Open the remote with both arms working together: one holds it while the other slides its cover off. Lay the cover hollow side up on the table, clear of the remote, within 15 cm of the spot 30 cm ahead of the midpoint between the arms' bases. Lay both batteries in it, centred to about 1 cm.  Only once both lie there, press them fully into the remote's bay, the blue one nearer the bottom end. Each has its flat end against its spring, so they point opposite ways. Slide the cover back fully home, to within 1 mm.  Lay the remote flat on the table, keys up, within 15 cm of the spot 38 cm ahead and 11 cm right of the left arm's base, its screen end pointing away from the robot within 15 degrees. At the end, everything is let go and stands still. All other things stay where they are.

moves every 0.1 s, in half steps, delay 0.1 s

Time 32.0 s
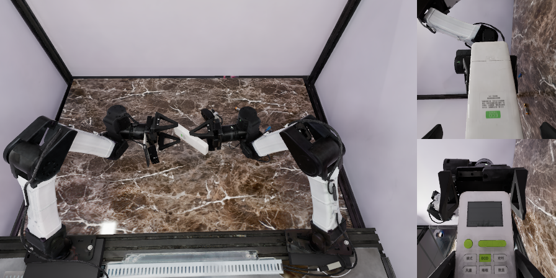C559 R489672352402500481501600497054 L479670355600500497500600498095

L510502510498494500500
L504500509498494500500
L500498510
L500500508
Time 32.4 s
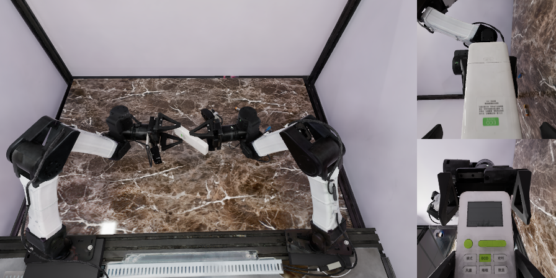C559 R489672352402500481501600497054 L480670355600500498500600498095

L500500508
L500500508
L500500508
L499500506
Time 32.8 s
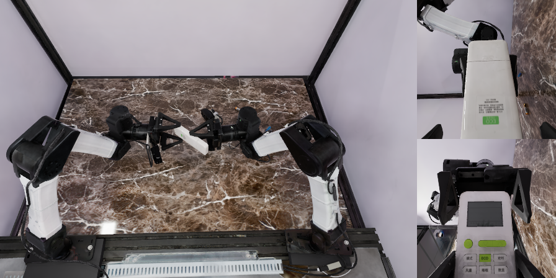C559 R489672352402500481501600497054 L481670356600500499500600498095

L499498504500498500460
L498500502500500500460
L500500500500500500460
L500498500500500500482
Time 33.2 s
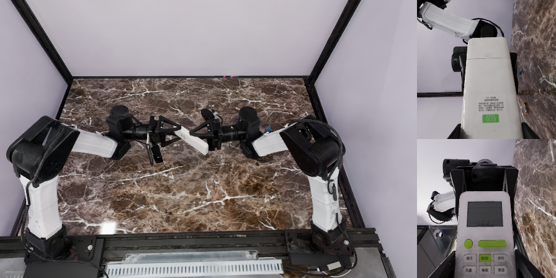C559 R489672352402500481501600497054 L481670357600500500500600498055

L498500500500500500484
L498500500500500500485
L500500498500500500485
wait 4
R500500500500500498524
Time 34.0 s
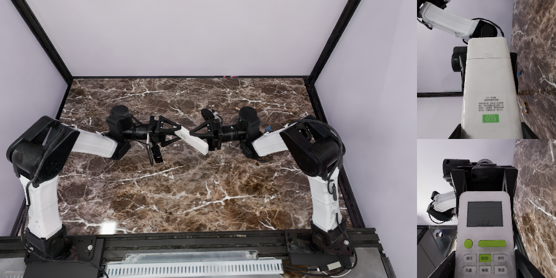C559 R489672352402500481501600497054 L481670357600500500500600498054

R500500500500500498524
R500500500500500498521
hold
hold
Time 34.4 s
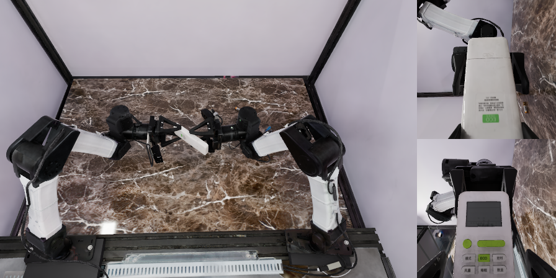C559 R489672352402501481501600497077 L481670357600500500500600498054

hold
R500496500
R500494500
R500494500
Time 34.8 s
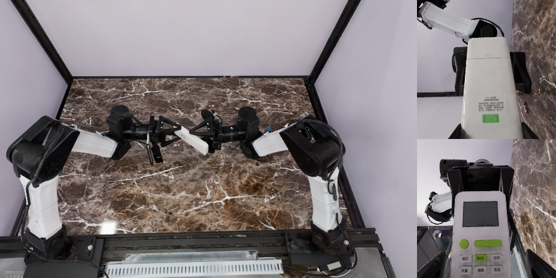C559 R489673352402501481502600496077 L481670357600500500500600498054

R525494503
R549494509
R576494511
R595486516
R596480511507498505500 L504504499491500506490
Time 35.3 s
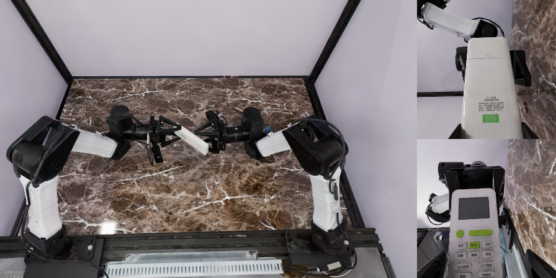C559 R497675355401502483504600493077 L481671357600501500499600497054

R591478504507494507500 L508512498482498512490
R558478493509492506500 L512522498471498520490
R532480487507490505500 L518522496464496525490
R519482482516490499500 L522516498463496528490
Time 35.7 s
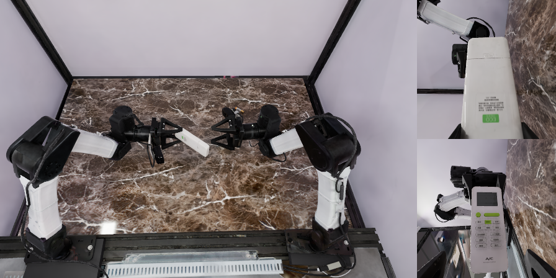C559 R508674358401501485502600494077 L481676356600509501491598484054

R520486480523492493500 L523512502461496528490
R530492476533492483500 L523512504461496528490
R538504474540492476500 L521518502457496531490
R546522475541494471500 L520520498455496531490
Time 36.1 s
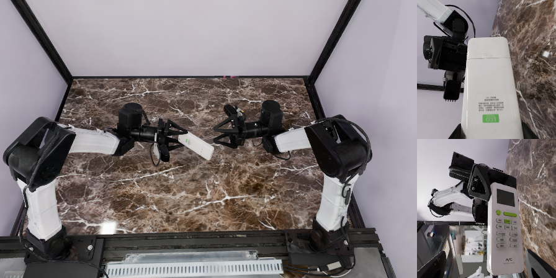C559 R510671355402509483507599509077 L485680356597523501479591464054

R547530478543494469500 L520518496455496531490
R546534477542494467500 L519522494453496532490
R546532475544494465500 L519526492449496533490
R544526475544494467500 L516534491447496533490
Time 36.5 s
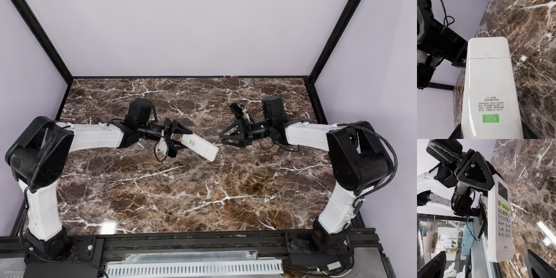C559 R516674353405526485521593530077 L488681357593536498468579448054

R542522477547494468500 L516546489443494534490
R537520482549494470500 L513554485442494536490
R534522485549496470500 L515552483442494536490
R528530486549496468500 L515544483442496534490
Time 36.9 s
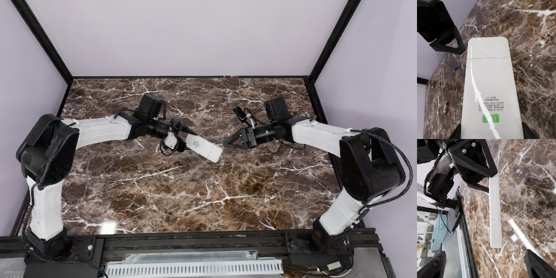C559 R522677351410543491533579552077 L491686357587549491459560431054

R525538481547496468500 L515540481442496534490
R517544484545496469500 L512540479442496534490
R511546482545496469500 L511542475442494534490
R504546487547496470500 L509542474442494534490
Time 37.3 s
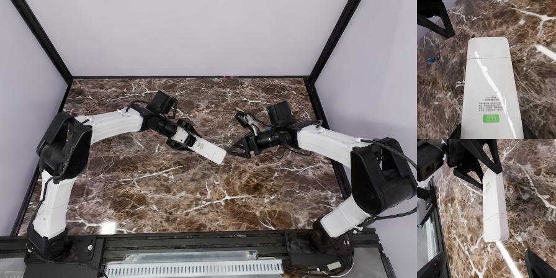C559 R526682348419558501544560567077 L495691358579559482454537419054

R499542494551496471500 L511542471440494534490
R492540502554496473500 L507550474447496529490
R489536508551498478500 L503554473454498525490
R491526514544500483500 L496548470461498520490
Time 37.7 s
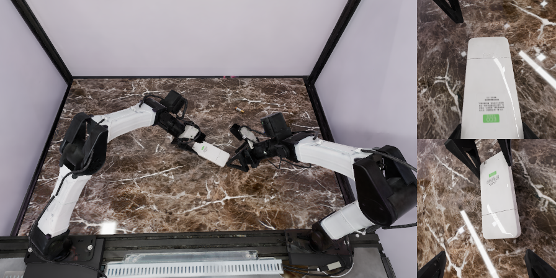C559 R526690344429569511548537579077 L498699358571564471453513413054

R491520516540500486500 L497536474472500512490
R489514518538502488500 L500522480481500506490
R487512515537500491500 L503514485488500500490
R486508513531500492500 L504514489490502500490
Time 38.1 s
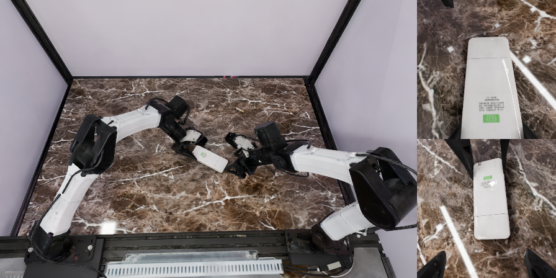C559 R525695344436574520550520584077 L497704356567566467453503412054

R489500515524500497500 L504514489492502500490
R489498515522502498500 L506514489492502500490
R490504510520500498500 L504512489492502500490
R489508504522500496500 L504512489492502500490
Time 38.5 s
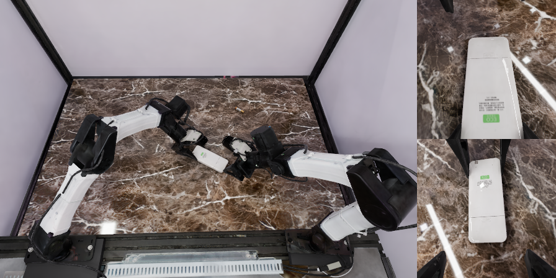C559 R525696345439574527550510586077 L497704356568566467454503411054

R489508504520500496500 L504512489492502500490
R489504506516500499500 L504512489492502500490
R492500510511500502500 L502512489492502500490
R492498510507502503500 L500510490494502501490
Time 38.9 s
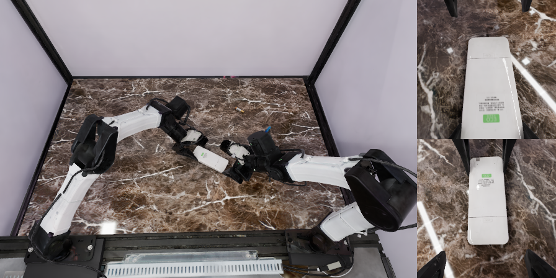C559 R524698344441574532550502587077 L498704356569564465453502412054

R493500507 L498508490
R493500505 L496506493
R493500504 L497506495
R492502502 L497506495
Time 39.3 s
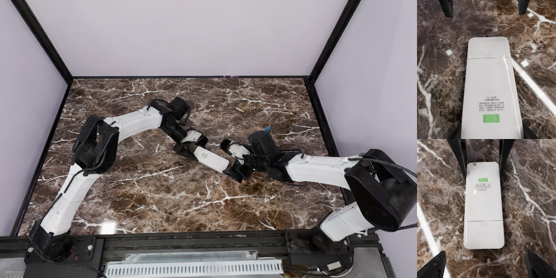C559 R524697345441573534550501587077 L498705356569563464453501412054

R496504499 L497506496
R498506498 L497506496
R500504498 L496506499
L496506499
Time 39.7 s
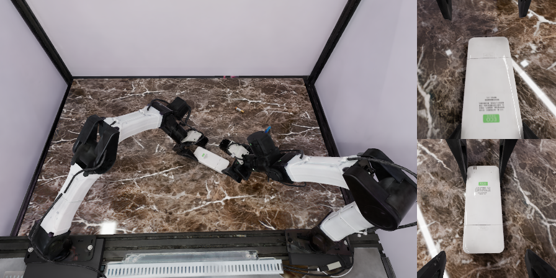C559 R523697345440573534550500587077 L498705356569563464453501412054

L496506499
L496504499
L498504498
L496504499
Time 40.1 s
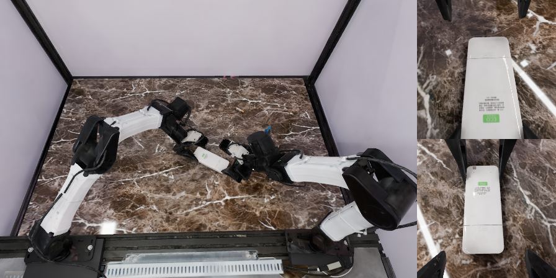C559 R523697345440573534550501587077 L498705355569563464453501412054

L496504499
L498504498
L498504498
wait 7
R492512502502498502500
R486520501
R482526504
R483522505
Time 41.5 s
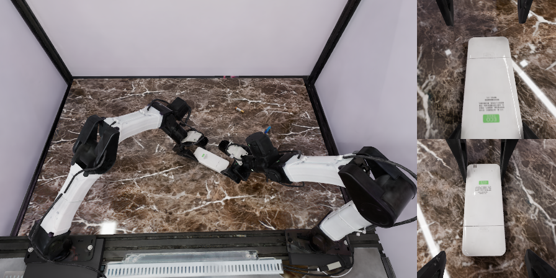C559 R522701344441574532549501587077 L498705355568563464453500412054

R485508509507502505500
R488504513507502505500
R490504512507502505500
R491510514507504503500
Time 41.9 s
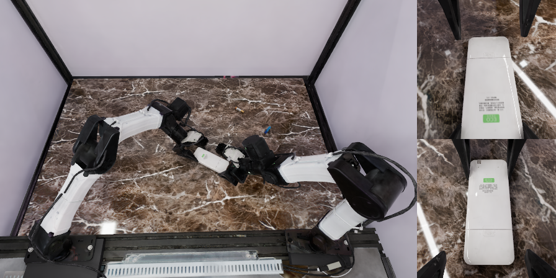C559 R520703345440573532548501587077 L498705355568563463453500412054

R491512514505504503500
R492510512505502503500
R494502511
R496496511505502503500
